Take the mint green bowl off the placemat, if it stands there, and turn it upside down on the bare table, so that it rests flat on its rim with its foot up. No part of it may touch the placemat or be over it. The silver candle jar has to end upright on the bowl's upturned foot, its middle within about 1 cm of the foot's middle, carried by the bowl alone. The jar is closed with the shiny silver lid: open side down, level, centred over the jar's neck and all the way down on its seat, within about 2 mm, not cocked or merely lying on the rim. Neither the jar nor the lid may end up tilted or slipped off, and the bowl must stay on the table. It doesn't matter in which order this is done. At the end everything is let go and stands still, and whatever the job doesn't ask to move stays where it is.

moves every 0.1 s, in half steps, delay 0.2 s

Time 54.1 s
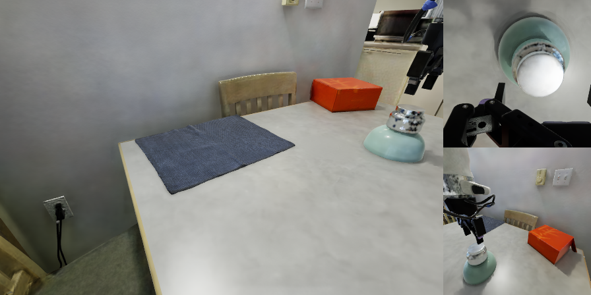C530 R632545396500600500413500451088e663416300

done
